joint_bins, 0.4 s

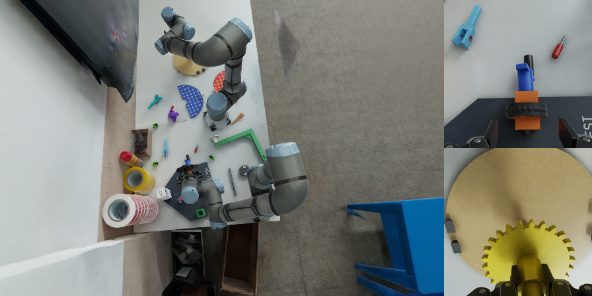R joints -158 -93 -118 -64 76 -70, -23 -785 124, -26 -1 -97, 3 -100 0, 28. L joints -103 -86 -138 -43 61 85, 295 -34 94, -7 -49 -87, -99 15 0, 66. Camera 219 244 1429, -11 -24 -96, -91 42 0

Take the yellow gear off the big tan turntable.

128 132 132 120 128 128 0 128 128 128 128 128 128 193
